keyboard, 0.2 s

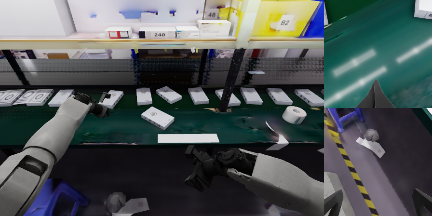R 118 598 341, -53 79 30, 50 0 87, 89. L -311 605 704, 29 81 51, 87 0 -50, 0. Base. Camera 717, 0 62 78, 100 0 0

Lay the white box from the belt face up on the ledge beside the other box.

B 10 0 -0.4
